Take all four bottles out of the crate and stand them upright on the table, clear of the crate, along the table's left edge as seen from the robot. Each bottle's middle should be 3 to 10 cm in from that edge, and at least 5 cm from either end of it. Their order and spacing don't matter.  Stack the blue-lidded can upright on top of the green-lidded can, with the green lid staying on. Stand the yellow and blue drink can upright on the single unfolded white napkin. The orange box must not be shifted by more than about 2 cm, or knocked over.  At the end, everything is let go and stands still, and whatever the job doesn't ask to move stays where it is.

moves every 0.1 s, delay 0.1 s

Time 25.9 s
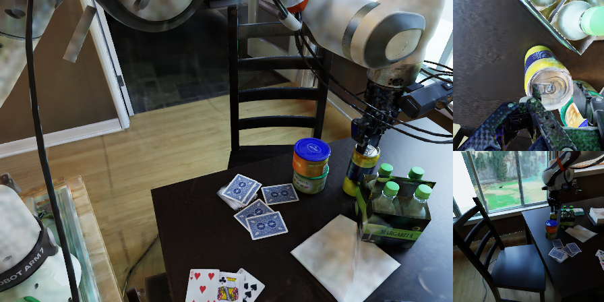C541 R576620386499600498416498446046e476511338

R500500501500500500537
R500500501500500500527
R500500500500500500518
R501500500500500500509
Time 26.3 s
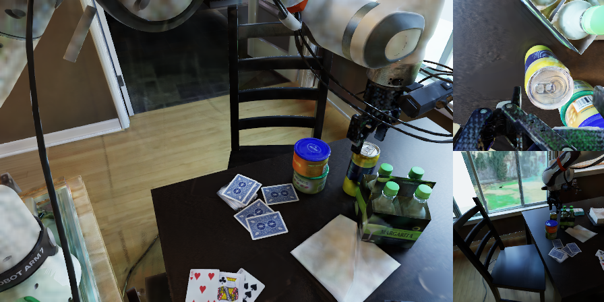C541 R576620386499600498416498446078e476511338

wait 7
R505503503502500499500
R510506504503500499500
R511513504503500498500
R512521504503500498500
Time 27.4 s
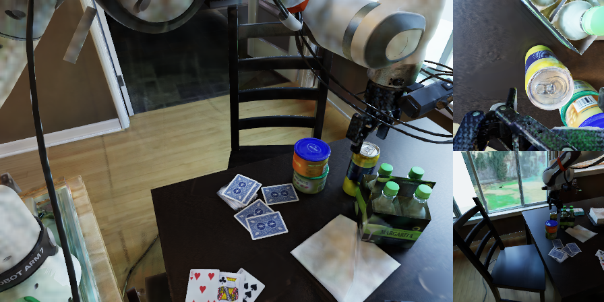C541 R577620386499600499416499446087e477512337

R509525504
R507526504
R505523504501499499500
R504520503
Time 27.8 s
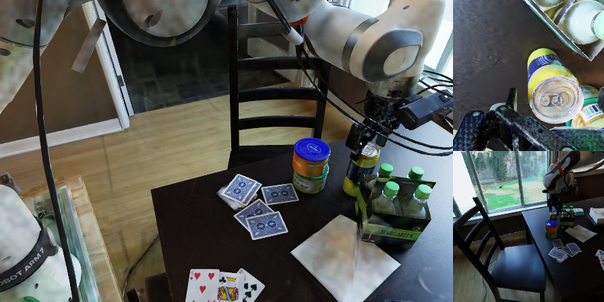C541 R577627386500600500415499447087e478515337

R504513503500499500500
R504509502
R505505503
R504503503
